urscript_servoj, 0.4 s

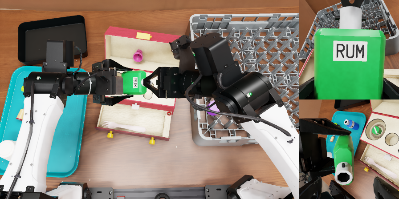R joints 32 82 91 -56 -26 35, 275 12 340, 30 71 -63, 26 -70 -67, 52. L joints -2 82 73 -54 62 84, 298 85 286, 16 -89 -42, -93 0 -36, 63. Camera 32 36 907, 33 -1 -94, -2 -100 1
servoj([0.5671, 1.4227, 1.5797, -0.9746, -0.4611, 0.6036]) # right
rq_move(106) # right
servoj([-0.0296, 1.4364, 1.2716, -0.9358, 1.0805, 1.4699]) # left
rq_move(74) # left

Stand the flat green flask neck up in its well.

servoj([0.5860, 1.4377, 1.5637, -0.9223, -0.4817, 0.6059]) # right
rq_move(105) # right
servoj([-0.0296, 1.4364, 1.2716, -0.9344, 1.0805, 1.4699]) # left
rq_move(91) # left
